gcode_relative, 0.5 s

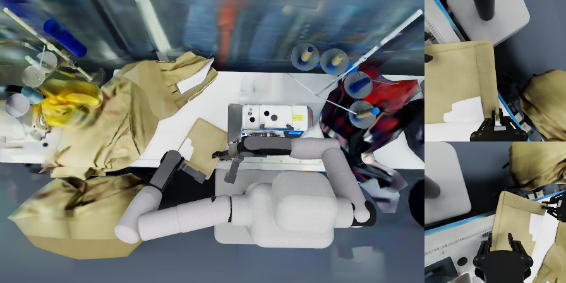R 210 229 41, -10 46 -88, 20 88 43, 38. L 176 430 25, 3 6 -100, -87 49 0, 9. Camera 79 250 1416, 15 1 -99, 3 -100 0

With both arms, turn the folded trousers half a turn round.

T1 G91 G1 X2.1 Y-1.4 Z-6.5 A0.0 B0.0 C0.0 S38.3
T2 G91 G1 X0.0 Y0.0 Z0.0 A0.0 B0.0 C0.0 S0.0
